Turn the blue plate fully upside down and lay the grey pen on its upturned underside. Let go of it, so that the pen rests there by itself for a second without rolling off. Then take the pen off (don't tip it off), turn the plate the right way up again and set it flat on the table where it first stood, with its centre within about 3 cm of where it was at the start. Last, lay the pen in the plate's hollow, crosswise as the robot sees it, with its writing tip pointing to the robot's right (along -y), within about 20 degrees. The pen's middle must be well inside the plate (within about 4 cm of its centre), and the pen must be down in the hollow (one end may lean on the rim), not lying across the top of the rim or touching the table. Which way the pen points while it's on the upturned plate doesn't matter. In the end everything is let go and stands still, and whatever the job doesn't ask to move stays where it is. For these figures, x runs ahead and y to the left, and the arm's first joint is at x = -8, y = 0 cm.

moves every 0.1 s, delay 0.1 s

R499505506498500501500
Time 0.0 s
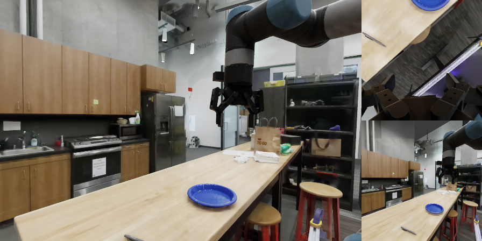C502 R539510368498600499598502517085

R498511513497500502500
R498523526494500505492
R499531534492500508492
R503540545490500511485
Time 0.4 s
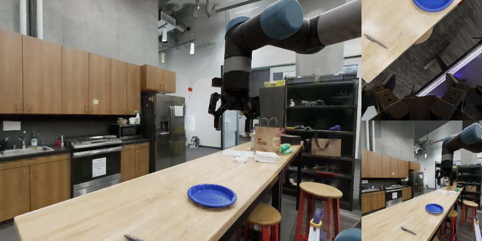C502 R539515374494600495598507517081

R505545550490501513492
R511548553492501515485
R515548553493502517492
R522547552495503518485
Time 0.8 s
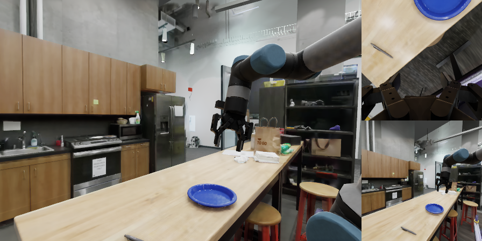C502 R541531393477596484596525515065

R525546550496504518492
R530544548499504519486
R532543548500504519493
R535542547502505519488
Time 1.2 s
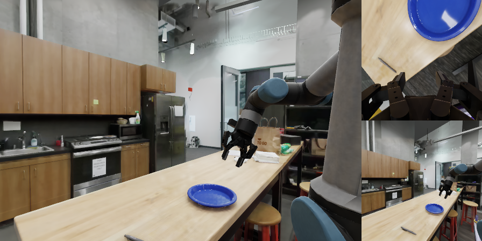C502 R550547412455587483588547509049

R536542546502506518494
R537541545503506517490
R537541545503505517500
R533539542503504515495
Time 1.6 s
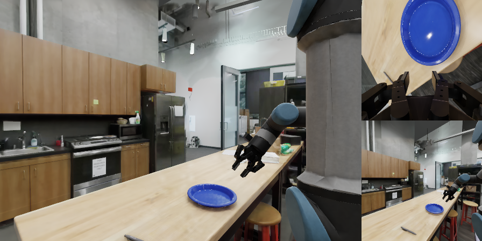C502 R563562429435575489575566506037

R528537538502503513500
R520531530501502509500
R516527525500501507500
R510519516500501505500
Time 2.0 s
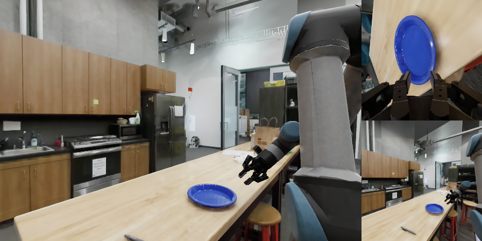C502 R573574443424565494565576505034

R507514511500500504500
R503507504
R501503502
hold
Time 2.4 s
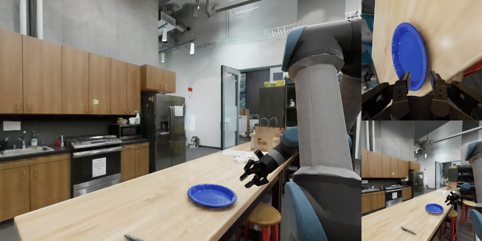C502 R575579447422562494561579505034

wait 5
R495506499499501500490
R491512500499501500490
R483521499500500500491
R478526499
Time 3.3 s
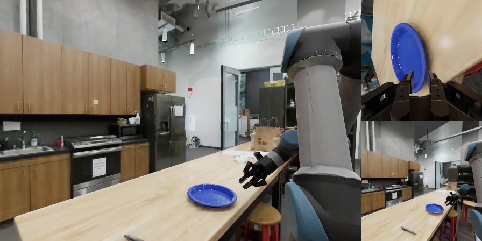C502 R573581447421562494561579504024

R475524498
R476519498
R480511498
R483508497
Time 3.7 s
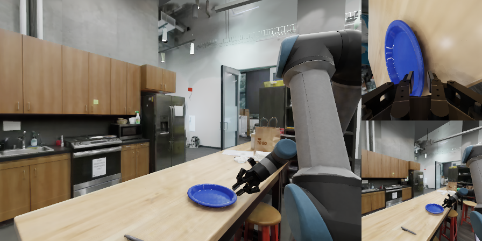C502 R565589447421562494561579505024

R487505498
R488505498
R493503499
R496501499
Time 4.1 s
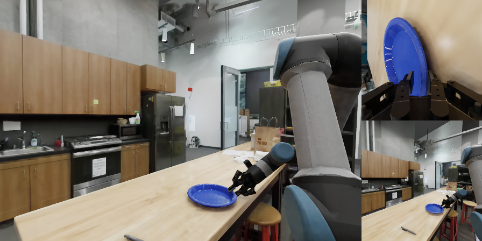C502 R561591446421562494561579505024

hold
hold
R499500499500500500476
R499500499500500500476
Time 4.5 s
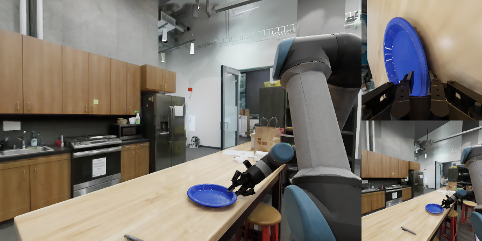C502 R560591446421562494561579505023

R500500499500500500478
R500499500500500500490
R500499500500500500490
R500499500500500500490
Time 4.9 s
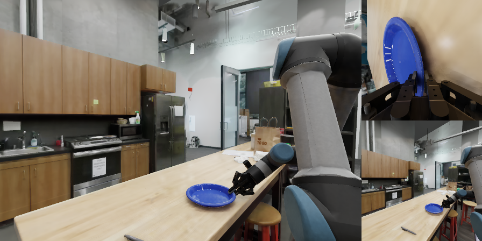C502 R560591446421561494561579505011

R500492500500500502490
R500485500499500504490
R500477500499500506490
R500474501500500507490
R501478501500500506490
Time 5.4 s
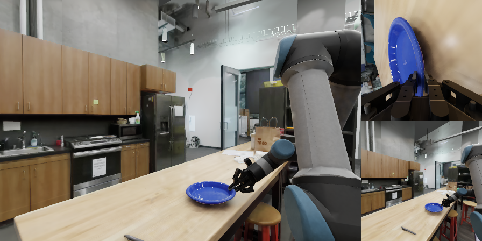C502 R560586445418557493557582504010

R501484502500501504490
R502492502
R501495502
R501498501
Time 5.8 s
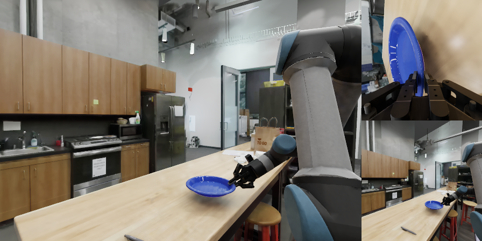C502 R560581446416553493553585503010

R501499501
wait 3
R501491501
R502483501498500500490
R507471503491500500490
R512465504483500499490
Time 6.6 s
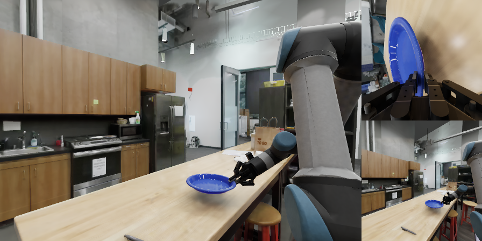C502 R560577446415553492553585501010

R518463506474500498490
R521465507468500498490
R524471508463501498490
R524476508461501498490
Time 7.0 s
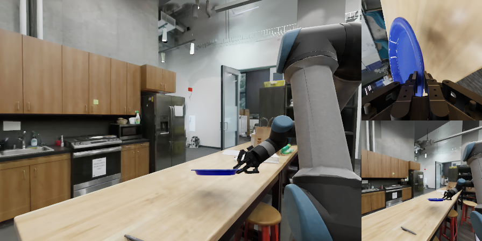C502 R567564448416549475555579473010

R525482508460501497490
R525484508460501498490
R525489507459501498490
R525491507458501498490
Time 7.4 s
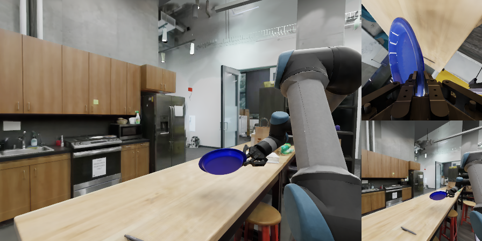C502 R576556451417534455556555438010

R525495507457500498490
R525496507458501498490
R524500507458501499490
R524502506458501498490
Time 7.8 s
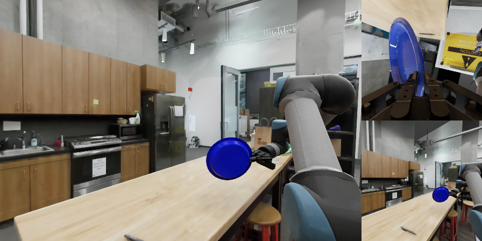C502 R584553454417508444556513418010

R523505506457501499490
R523507505457501499490
R522510505456501499490
R521512505457500499490
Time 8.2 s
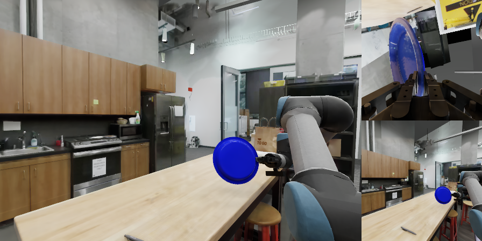C502 R593554456416480449555468423010

R519515504457501499490
R518518504457501499490
R515523503457501499490
R513527502458501500490
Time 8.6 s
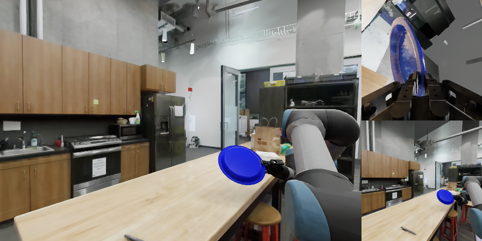C502 R600559458415458467553431450010

R508534500461501500490
R505539499462501500490
R502546499470500500490
R501551498477500500490
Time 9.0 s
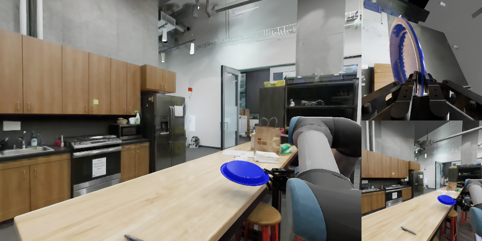C502 R603571458415449491552415488010

R500549499489500500490
R500545499495500501490
R500534499
R499527498
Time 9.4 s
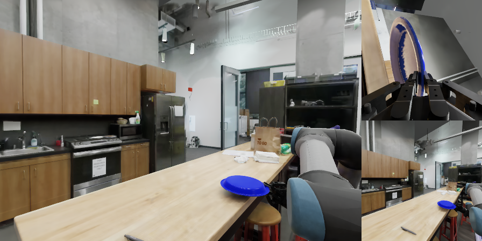C502 R603587458415448499552415501010

R499518499
R499516499
R499509499
R499505499
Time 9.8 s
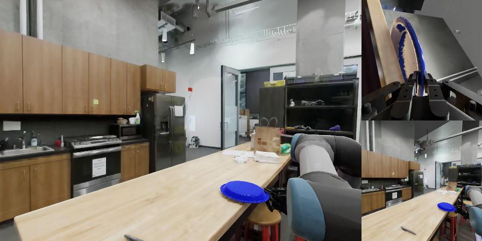C502 R603593458415448499552415501010

R499502499
R500502500
R499502499
R499502499
R499502499
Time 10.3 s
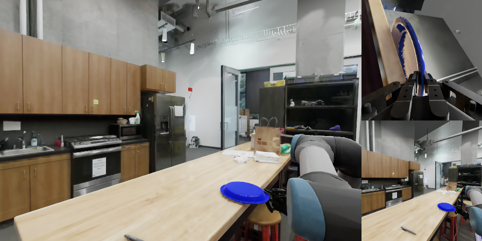C502 R603594458415448499552415501010

hold
hold
hold
hold
R500500500500500500523
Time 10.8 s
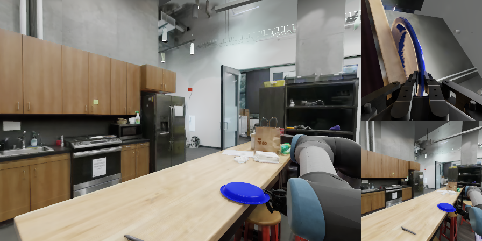C502 R603594458415448499552415501010

R500500500500500500523
R500500500500500500523
R500500500500500500512
R508502500
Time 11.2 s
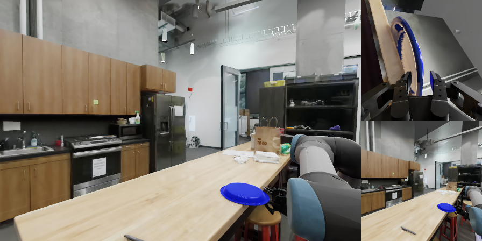C502 R603594458415448499552415501032

R517504500
R528505499
R532506498500500499500
R525496498501498494500
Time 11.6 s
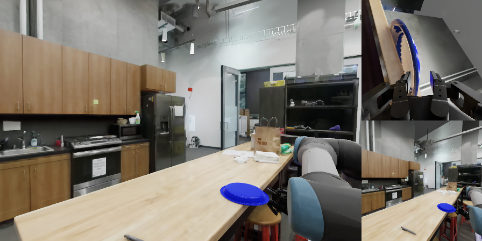C502 R609595457415447499553415501033

R515487498501496489500
R506470499502494481500
R503461500502494476500
R499453501503495471500
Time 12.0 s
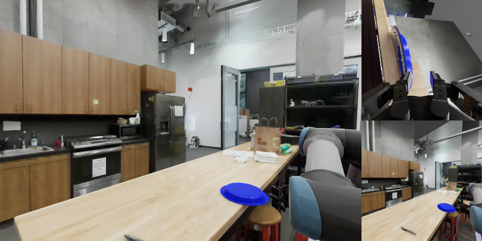C502 R614590457408462493538408502033

R498451501502497470500
R488452498502497468500
R480453497502496468500
R463460493503493469500
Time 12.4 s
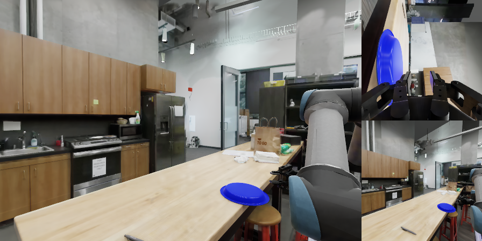C502 R611573456401499487501400501033

R454466490504491472500
R443478485504488476500
R441486483504486478500
R439496479504483481500
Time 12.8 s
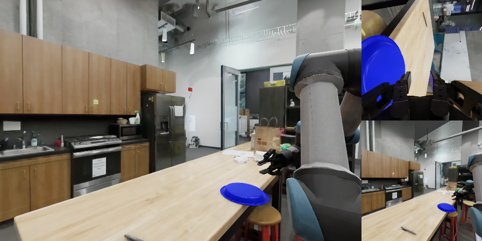C502 R593563452409533475467406494033

R439500477504482483500
R439504474504481485500
R440504473504481485500
R442505471506480484500
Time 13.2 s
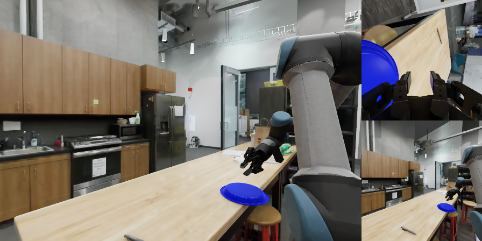C502 R571564443426553458451415480033

R443505470507481484500
R444504468509481484500
R445503467510482484500
R446502465512482484500
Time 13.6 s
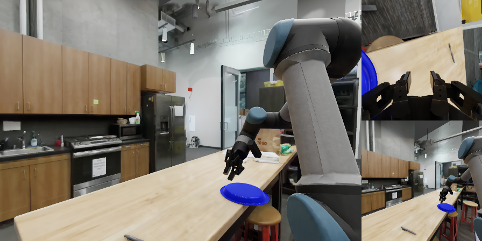C502 R550566431451570448442429460033

R447501465513483484500
R448498463515484485500
R449496463517484486500
R450494461519485488500
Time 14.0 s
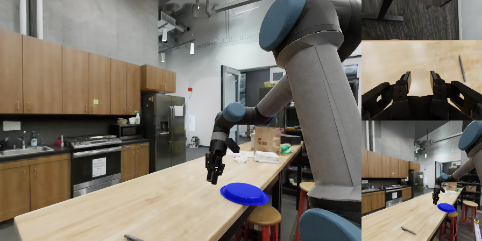C502 R531567418478586453442450436033

R450493461520486489500
R449492459520488492500
R448493459520489494500
R446497458519491496500
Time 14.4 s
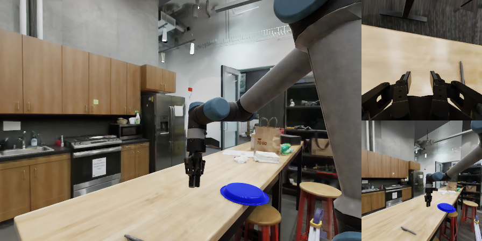C502 R512565403496596474450475417033

R445501458518492497500
R444509458514494499500
R444515458511495500500
R451522463507497501500
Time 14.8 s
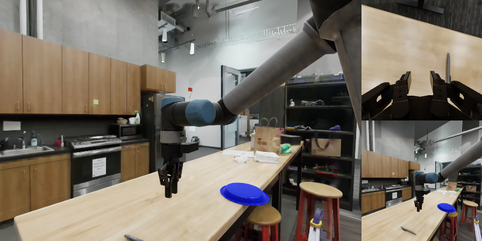C502 R492567388501600494458495409033

R457525468505498501500
R467525477
R473523481
R482515487
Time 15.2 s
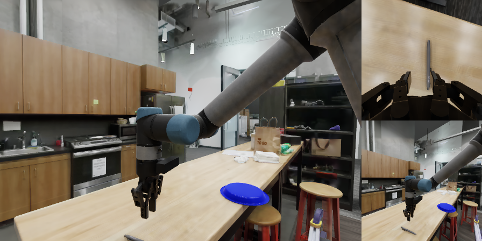C502 R477576376501600500460500408033

R487510491
R493504496
R497501499
R499499501
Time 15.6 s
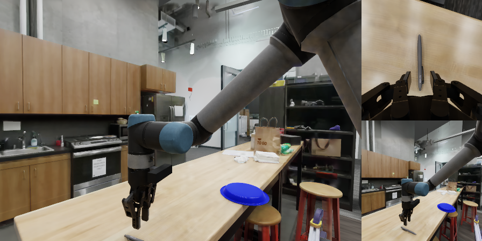C502 R474580373501600500460500408033

R499499501
R499498501
R499498501
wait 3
R503507500
R506514498500501500500
R510526496
R512531495500502500500
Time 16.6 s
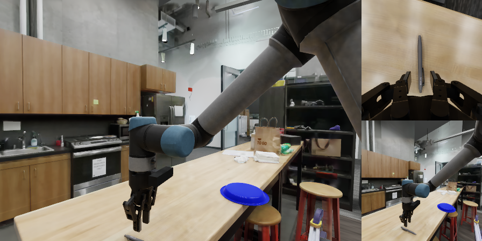C502 R474583373500600500460500409033

R510530497
R506523498
R502515499
R502511499
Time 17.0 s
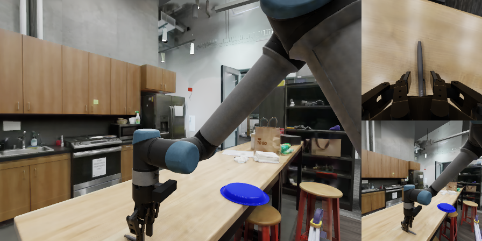C502 R477592372500600500458500409033

R502506499
R502504499
R502503499
R502503499
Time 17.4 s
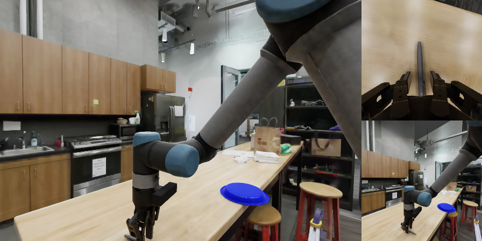C502 R477593372500600500458500409033

R501502499499500499467
R501501500499500500467
R500500500500500500469
R500500500500500500485
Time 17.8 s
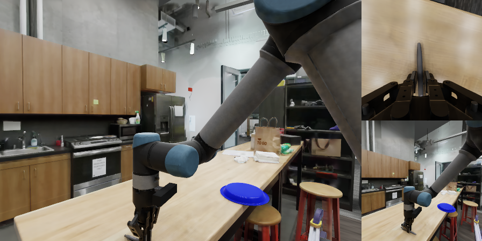C502 R477594372500600500458500409012

R500500500500500500491
R500500500500500500491
R500500500500500500491
hold
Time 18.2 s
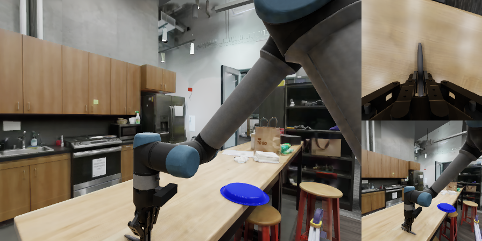C502 R477594372500600500458500409009

hold
hold
hold
R499492500
R498483501
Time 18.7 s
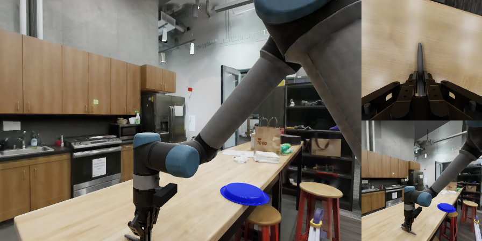C502 R477594372500600500458500409009

R499466505
R500454508500498500491
R507446520501494500493
R513446529501491500493
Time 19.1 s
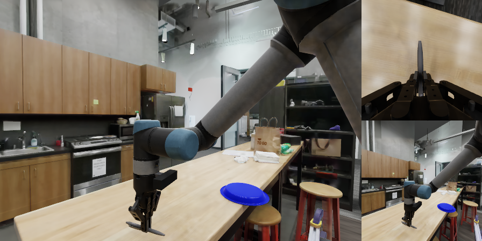C502 R478582374501600499460499408007

R522459545501486501494
R527472553500484501494
R533487560500481501495
R535493560500481500492
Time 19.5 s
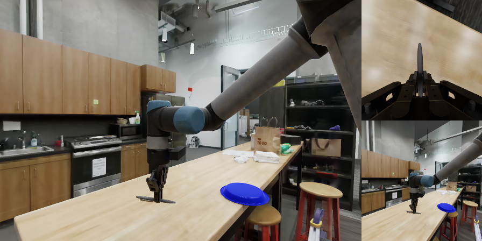C502 R486569390501600499476500403009

R538497559500480500491
R540498557500481500491
R544499555500481501491
R546499553500481501491
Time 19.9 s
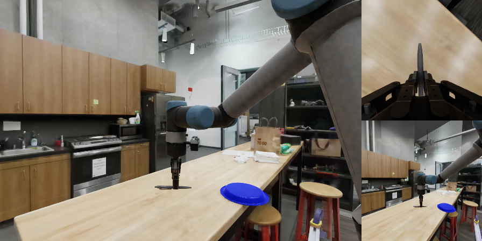C502 R500568411501600499501499400009

R549499551500481500491
R550499549501481500491
R553500546501481500491
R554500544500481500491
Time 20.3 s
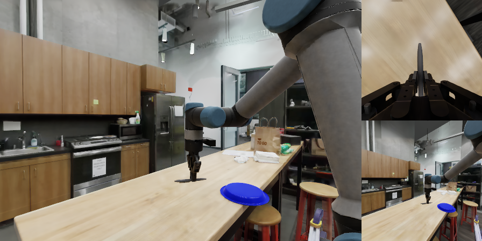C502 R518568429500600500525500403009

R557500541500481500491
R558500539500481500491
R561500536500481500491
R562500534500481500491
